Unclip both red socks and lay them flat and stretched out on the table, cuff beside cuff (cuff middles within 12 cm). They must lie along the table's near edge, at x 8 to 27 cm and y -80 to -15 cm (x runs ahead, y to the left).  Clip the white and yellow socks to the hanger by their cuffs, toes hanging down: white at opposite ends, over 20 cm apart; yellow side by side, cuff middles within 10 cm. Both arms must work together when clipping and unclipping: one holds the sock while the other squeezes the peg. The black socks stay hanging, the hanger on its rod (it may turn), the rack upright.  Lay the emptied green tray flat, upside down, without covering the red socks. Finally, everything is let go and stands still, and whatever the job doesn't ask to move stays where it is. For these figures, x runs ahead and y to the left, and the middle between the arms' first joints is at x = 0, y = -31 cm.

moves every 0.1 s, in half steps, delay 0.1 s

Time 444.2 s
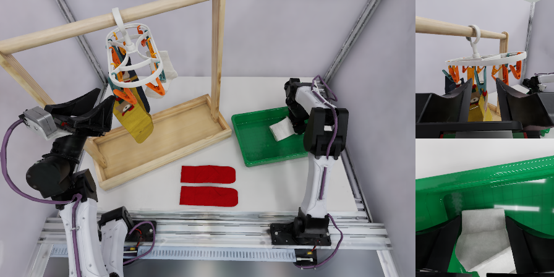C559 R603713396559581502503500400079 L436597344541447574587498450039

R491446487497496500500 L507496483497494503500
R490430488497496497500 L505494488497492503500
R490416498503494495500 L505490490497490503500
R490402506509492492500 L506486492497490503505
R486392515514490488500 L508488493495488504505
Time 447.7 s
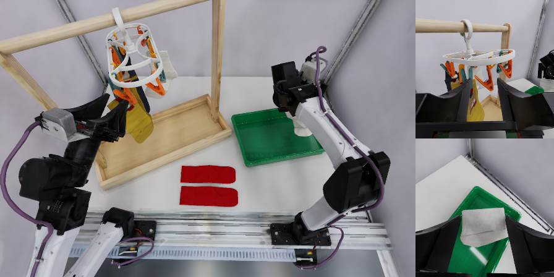C559 R586650387570540559568488427079 L444595340535456583592499461043

R487444503524492506500
R486444502524494506500
R486442502524494506500
R489446502522494507500
R493460504518496506500
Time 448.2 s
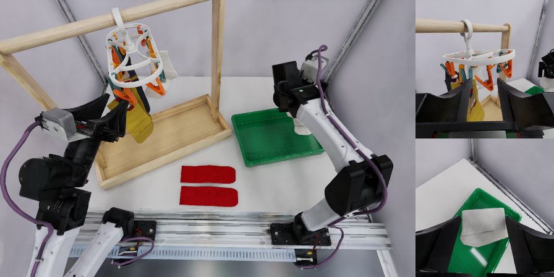C559 R585647387569538562569491428079 L444595340535456583592499461043

R497480505511498504500
R495500507
R497512505
R497514503
R498512501
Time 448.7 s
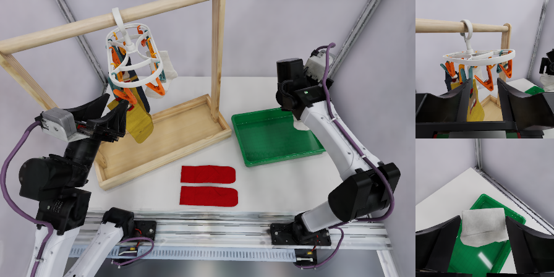C559 R584641387567534566570499429079 L444596340535456583592499461043

R498510501
R498508501
R498508501
R500508503
R500508503
R501506502
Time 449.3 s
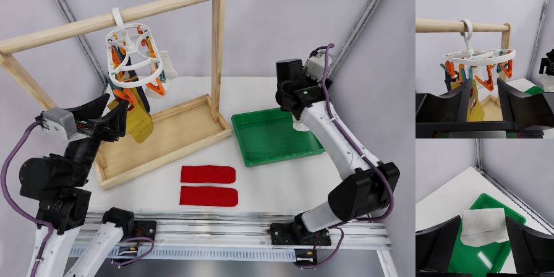C559 R584642387567535566570498429079 L444596340535457583592499461043

hold
hold
hold
R480496489503486497500
R458490479507470496500
R437482470513458494500
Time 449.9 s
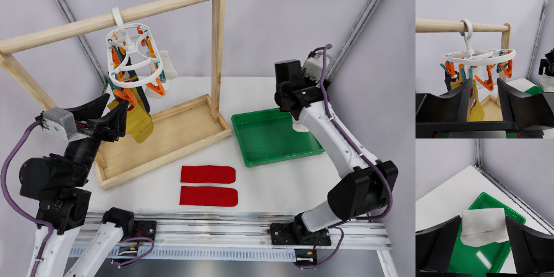C559 R582647386565536567573494432079 L444596340535457583592499461043

R428452469524452497500
R429434477531450499500
R429436479531450499500
R425446481529448496500
R419450480527446498500
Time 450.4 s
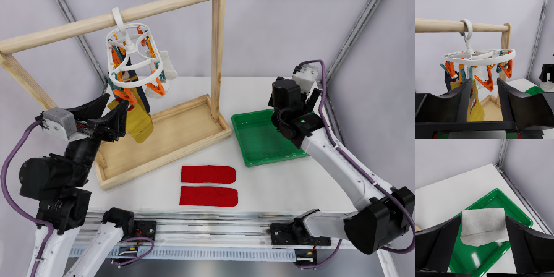C559 R570644380545529585589495455079 L444596340535457583592499461043

R418450479528446499500
R418448476530448501500
R417446474531448502500
R415448473531450505500
R413448470533450508500
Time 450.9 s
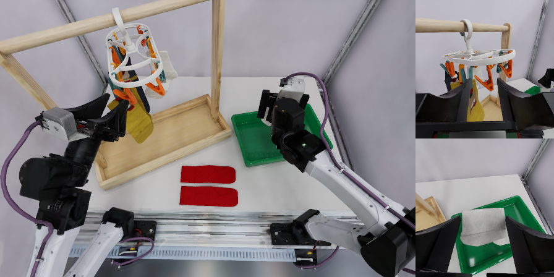C559 R553641374513518598599496488079 L444596340535457583592499461043

R411448468533450511500
R409448465533448511500
R409442465535448512500
R409442462535448512500
R406442459536448514500
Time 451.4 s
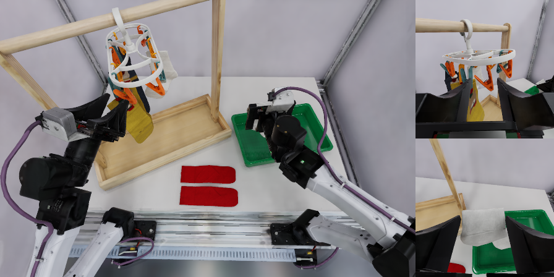C559 R539640368486508599599498514079 L444596340535457583592499461043

R405440458536448514500
R403438455536448517500
R427438465532458515500
R427438465531460518500
R422442465530462519500
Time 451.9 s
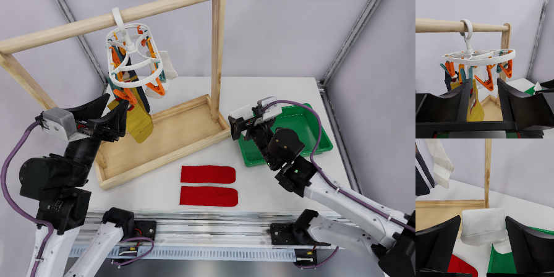C559 R522636362457493590590498543079 L444596340535457583592499461043

R430452468524468516500
R423454466523466517500 L500500503498500501505
R426450466526468520500 L501500507498500501505
R431450467524470522500 L502500509
R423452463524468522500 L505502515
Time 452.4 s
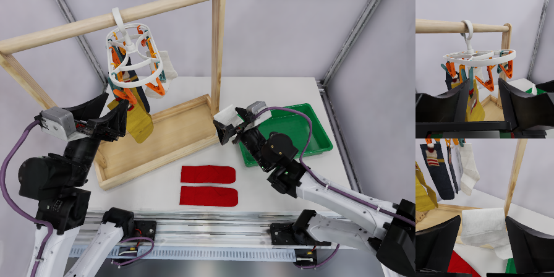C559 R509634357443484581582499558079 L444595340535457583592499461048

R422448462525468523500 L505502515
R426444464524470524500 L505498512
R422440462525468526500 L505494512
R422430459525466529500 L505490512
R440422465525472529500 L504486507507500499500
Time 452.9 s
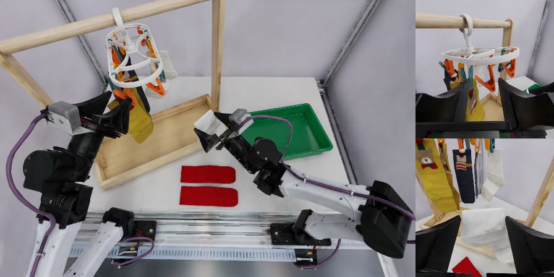C559 R492636352430475567569499572079 L445597344535460585592499461048

R434412464525472532500 L505484509507500499500
R432402464525472534500 L507482508509500498500
R445408471522476531500 L505484506509500498500
R440416470519476531500 L507484508507500499500
R440418470518476532500 L505484509507500499500
